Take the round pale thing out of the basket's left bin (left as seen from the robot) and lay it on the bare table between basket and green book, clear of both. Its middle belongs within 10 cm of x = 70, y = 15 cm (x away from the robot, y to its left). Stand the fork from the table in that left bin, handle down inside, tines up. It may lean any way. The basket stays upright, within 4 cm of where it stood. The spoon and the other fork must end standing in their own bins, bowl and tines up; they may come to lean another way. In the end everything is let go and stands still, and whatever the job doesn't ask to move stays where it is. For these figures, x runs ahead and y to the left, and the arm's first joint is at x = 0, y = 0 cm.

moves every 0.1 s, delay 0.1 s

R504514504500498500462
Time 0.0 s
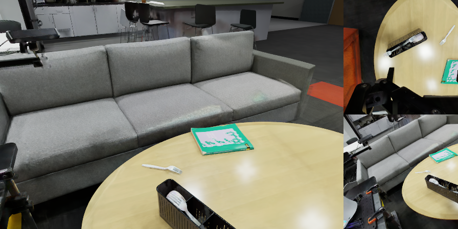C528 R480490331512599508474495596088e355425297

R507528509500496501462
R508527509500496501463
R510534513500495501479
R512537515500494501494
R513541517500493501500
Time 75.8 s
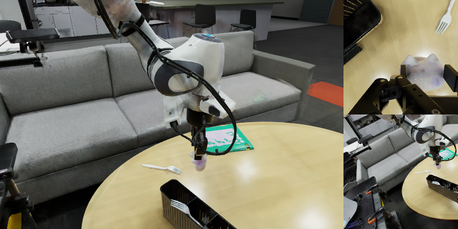C528 R520614394499600509494491599058e433480344

R515522520499504500490
R513521519499503500490
R511518517499503500490
R510515514499503500490
R508509512499503500490
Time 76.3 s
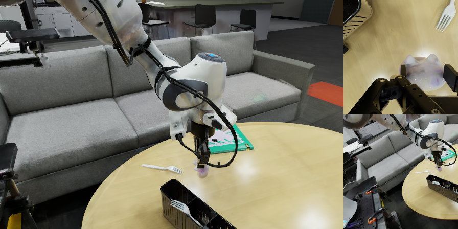C528 R522624397499600509494490599058e436492346

R507506509499503499490
R505503508499503500490
R504501507499503500490
R504500507499503500490
R503500507499503500490
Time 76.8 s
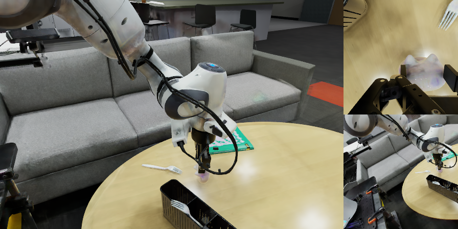C528 R523629398499600510494490599058e436498346

R503500506499503500490
R503500506499503500490
R503497506499503500490
R503495506499503500490
R503492506499503500490
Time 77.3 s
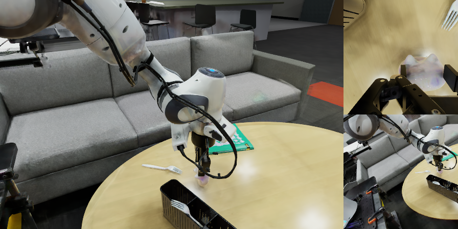C528 R523632398499600509494490599058e436501346

R503491506499503500490
R503490506499503500490
R502490505499503500490
R502491505
R500494502
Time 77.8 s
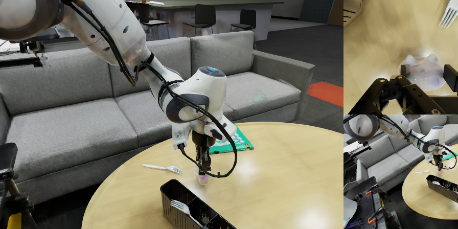C528 R524631400499600510496490599058e436502347

R500496500
R499498498
R499498497
R499498497
R499498498
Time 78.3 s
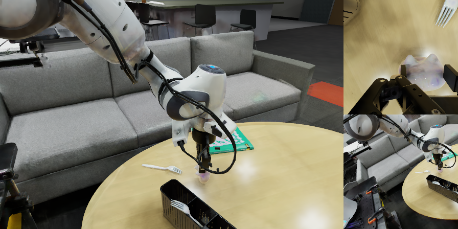C528 R524630400499600509497491600058e436501347

R499498498
R498498499
R498499499
R498500499
R498500498
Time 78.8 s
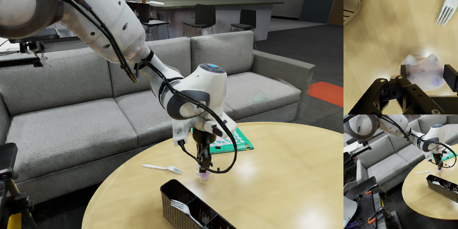C528 R524630400499600509497491600058e436501347

R498500499
hold
hold
hold
R500504500502500499490
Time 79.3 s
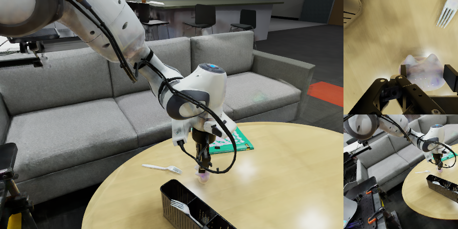C528 R524630400499600509497491600058e436501347

R501507499504500500490
R501507500505500499490
R502508501505500499490
R503509502504499499490
R502509503504499500490
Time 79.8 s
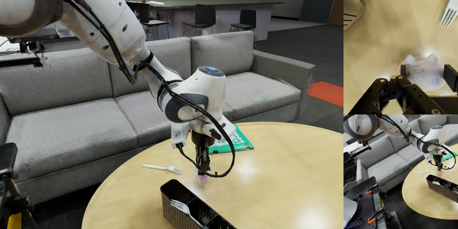C528 R523632398499600509498490600058e436501347

R503510505503499499490
R503510505504499499490
R504510505503499499490
R505509505503499499490
R505508505503499499490
R506507505504499499490
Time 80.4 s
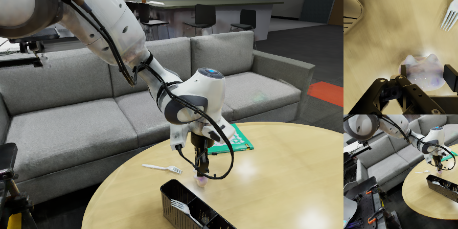C528 R522633398498600510498490599058e437501346

R506507505504499499490
R506507505503499499490
R506506504503499499490
R505504504
R502503504
R499503503
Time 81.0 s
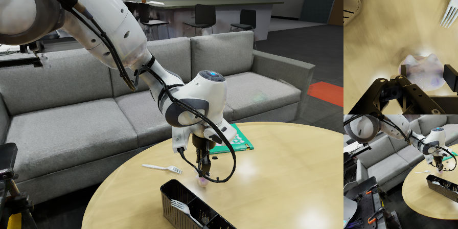C528 R524633399499599512497488599058e437503345

R498503502
R498503502
R498503502
R498503502500500500522
R498503501500500500522
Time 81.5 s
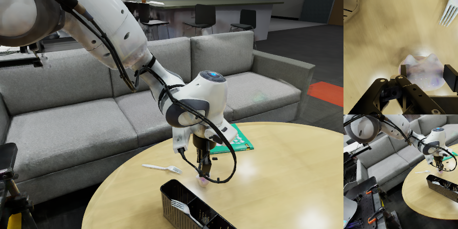C528 R524634399499599513497487599063e437503345

R498503501500500500522
R499501501499500500512
R501497500
R502495500
R501494499
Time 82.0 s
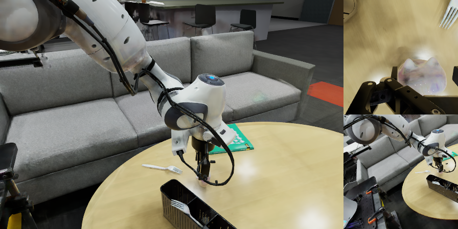C528 R524635400500599513497487599080e437504345

R499496498
R498497497
R498498497
R498498496
R498498497
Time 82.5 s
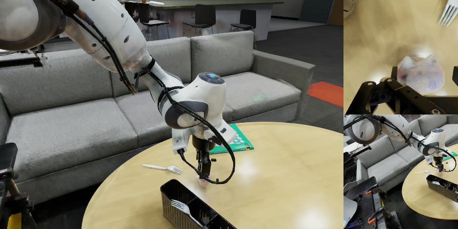C528 R524635400500599513496487599080e437504346

R498497498
R498498499
R498498499
R498499499
R498500499
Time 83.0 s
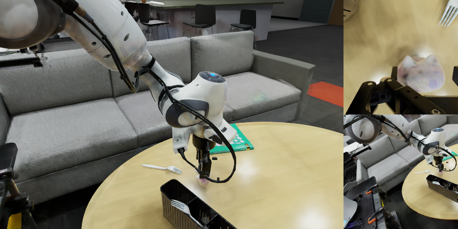C528 R524634400499599512496488599080e437504346

R498501499
R498501499
hold
hold
hold
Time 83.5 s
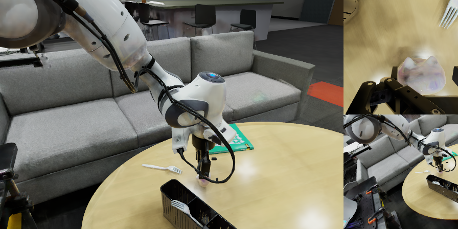C528 R524634399499599512497488599080e437504346

hold
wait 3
R501488500
R501477500
R498464502
R494457503
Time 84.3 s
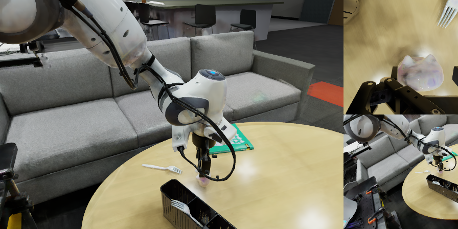C528 R524630400500599512497488599080e436500346

R481467510498506504472
R469481515496511508472
R461499520495514510473
R461511523495514510489
R466516521495513509500
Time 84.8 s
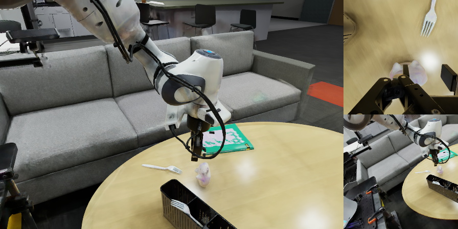C528 R515622405493599509510492599052e433492349

R479514514497509506500
R486513511498507505500
R490513510499506504500
R491512510499506504500
R493512512499505504500
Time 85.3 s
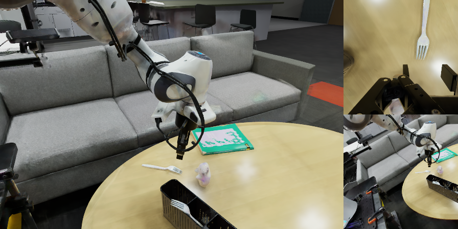C528 R506625409487599505521498598052e431492353

R494511512499504503500
R497511513500504503500
R498511512500504502500
R498511512500503502500
R498511511500503502500
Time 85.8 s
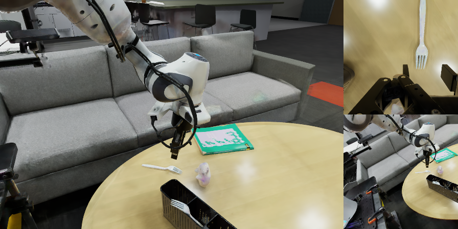C528 R502626411484599504526500597052e430493354

R500509510
R502508509
R504507507
R505507507
R505507506
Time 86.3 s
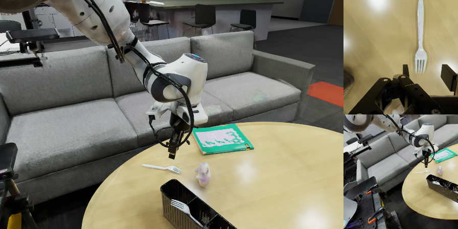C528 R501627412483598504528501596052e430495355

R506506507
R507503507
R507499507
R505497505
R503496502
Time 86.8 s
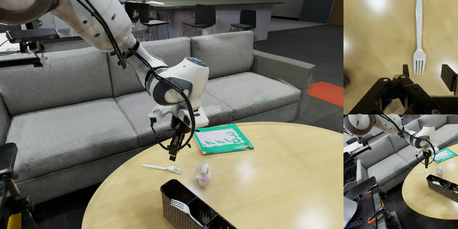C528 R502629414483598504528501596052e430498355

R501497500
R499498498
R498499498
R498499498
R498499498
R498499498
R498499498
R498499498
R498499498
R498499499
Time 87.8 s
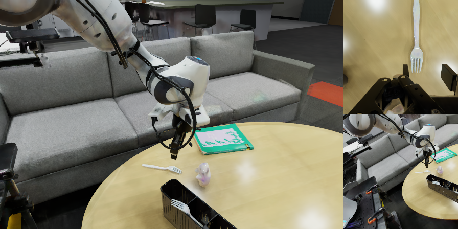C528 R502629414483598504528500596052e430498355

R499498499
R500498500
R500497500
R500498500
hold
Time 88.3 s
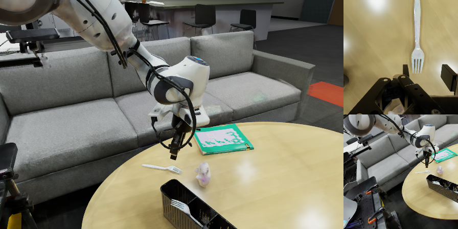C528 R502629414483598504528501596052e430498355

hold
hold
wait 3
R500511501
R498521501
R497532502
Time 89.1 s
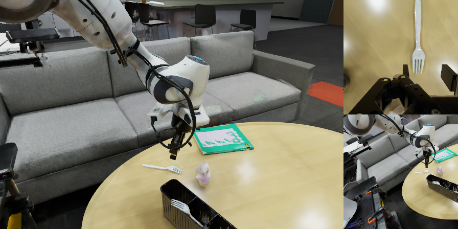C528 R502629413482598504528501596052e430499355

R498539503
R500534506
R502532509
R504527510
R504524511
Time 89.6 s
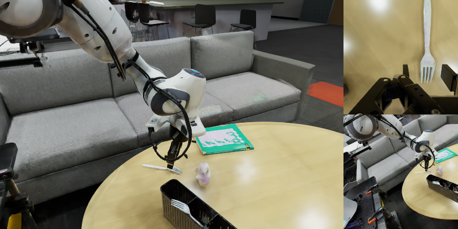C528 R499639411482598503528502596052e430504355

R504522510
R504520510
R504519510
R504517510
R504517510
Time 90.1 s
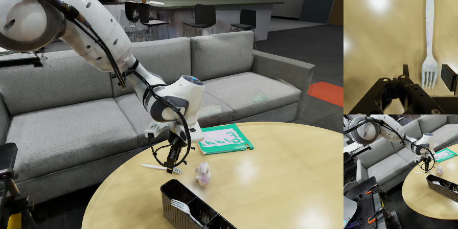C528 R499644412482598503527502596052e430509355

R503517509
R503516509
R504513509
R504510509
R504508509
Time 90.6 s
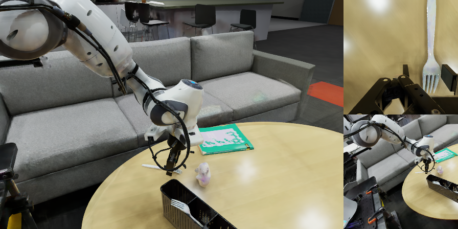C528 R499646412482598503527502596052e430512355

R504507508
R504507508
R504507507
R504505506
R504501504
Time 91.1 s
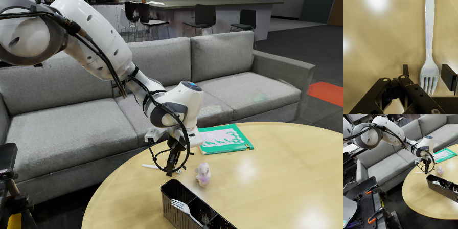C528 R499649414483598504527501596052e430514355

R504498503
R502497501
R501497500
R499498498
R498499497
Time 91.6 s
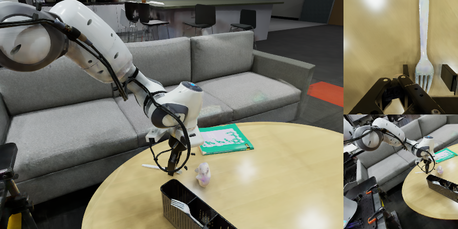C528 R500649415484599505528500596052e430516355

R498499498
R498499498
R497499498
R497499498
R497499498
R498499498
R498499498
R499498498
R499498499
R500498499
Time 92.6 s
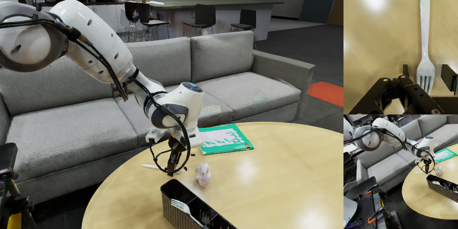C528 R500649414483598505528500596052e430516355

R500498499
R500498499
R500498499500499500460
R500499499500499500460
R500500500500499500460
R500500500500499500465
R500501500500499500476
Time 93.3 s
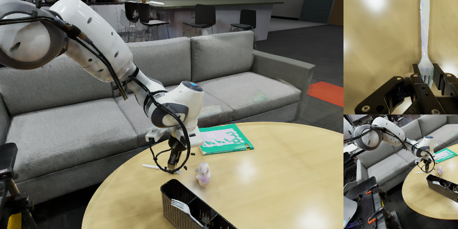C528 R500648414483598505528500596025e430515355

R500501500500499500476
R500501500500499500476
hold
hold
hold
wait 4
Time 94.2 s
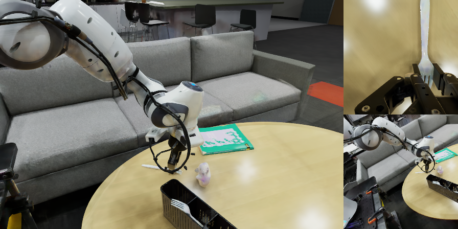C528 R499648414483598505527500596025e430513355

hold
R501485500500498499490
R501470500501497497490
R501451498502496496490
R500436496502496495490
R498435492504491491490
R496441488505487487490
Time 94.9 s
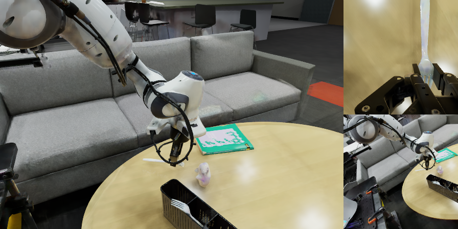C528 R502635416487599507521496598025e430502355

R493450483506484483490
R491456479507483482490
R491458476507483482490
R492457475507483482490
R495455475508483482490
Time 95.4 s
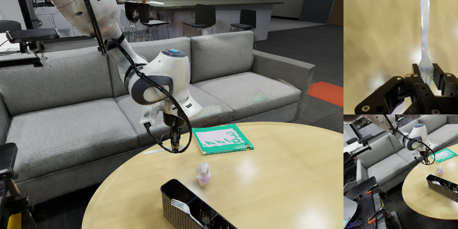C528 R502619413506599516496484599025e428480351

R497454475508483482490
R498454475508483481490
R499454475508483481490
R499456474508483481490
R499458473508483482490
